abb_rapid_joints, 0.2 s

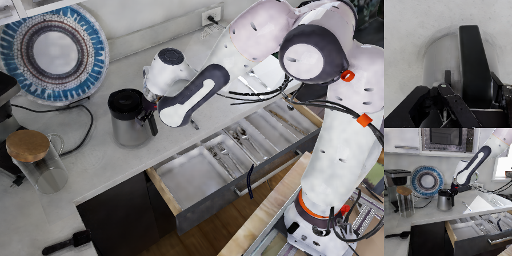R joints -1 13 14 -131 -8 167 4, 607 149 121, 36 10 -93, -26 97 0, 50. Camera -39 558 936, 46 -46 -76, -71 -71 0
MoveAbsJ [-1.3,13.0,14.2,-131.1,-8.0,166.6,3.6], vmax, fine, tool0;
g_MoveTo 49.7;

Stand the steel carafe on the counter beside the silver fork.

MoveAbsJ [-1.3,12.6,14.2,-131.3,-8.0,166.6,3.6], vmax, fine, tool0;
g_MoveTo 49.2;
